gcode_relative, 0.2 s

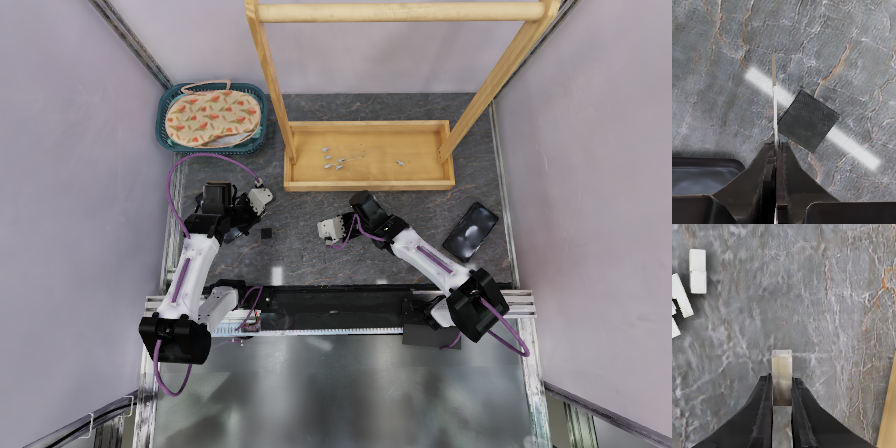R 255 9 87, 10 68 -73, 90 26 36, 8. L 239 262 107, 39 -41 -82, -71 -70 2, 0. Camera 47 10 1004, 21 2 -98, 9 -100 0

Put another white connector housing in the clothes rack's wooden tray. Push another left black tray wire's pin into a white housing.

T1 G91 G1 X1.0 Y-0.1 Z13.1 A3.0 B-12.0 C13.5 S0.0
T2 G91 G1 X-16.1 Y-50.3 Z10.0 A-4.3 B4.6 C1.6 S0.0
